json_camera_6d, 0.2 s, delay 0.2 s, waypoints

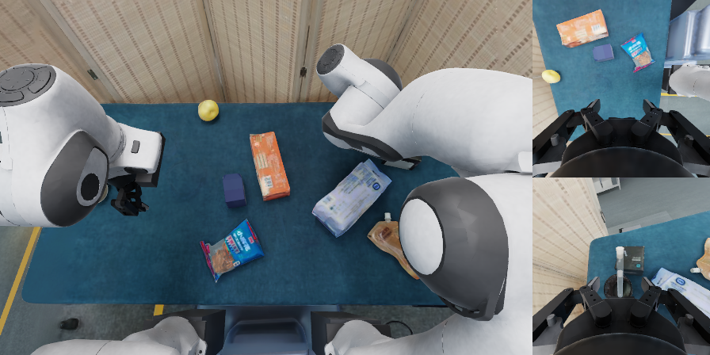R 339 -175 821, 64 21 74, -11 98 -19, 81. L -254 20 597, 1 36 93, -3 93 -36, 85. Camera 875, -2 -39 -92
{"right": {"position": [0.339, -0.175, 0.821], "rotation": [0.764, -0.035, -0.644, -0.112, 0.976, -0.186], "gripper": 0.081}, "left": {"position": [-0.254, 0.020, 0.597], "rotation": [0.999, 0.027, -0.018, -0.031, 0.931, -0.363], "gripper": 0.085}}

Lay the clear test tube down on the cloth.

{"right": {"position": [0.357, -0.172, 0.851], "rotation": [0.767, -0.031, -0.641, -0.115, 0.976, -0.185], "gripper": 0.062}, "left": {"position": [-0.254, 0.020, 0.597], "rotation": [0.999, 0.027, -0.018, -0.031, 0.931, -0.363], "gripper": 0.085}}
